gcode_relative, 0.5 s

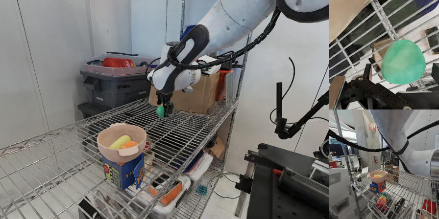R 791 -298 38, 31 -25 -92, -79 48 -39, 89. Camera 354 333 345, 52 -77 -37, -82 -57 4

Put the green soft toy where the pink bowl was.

G91 G1 X-1.8 Y0.2 Z1.0 A-0.2 B-0.3 C0.0 S34.0
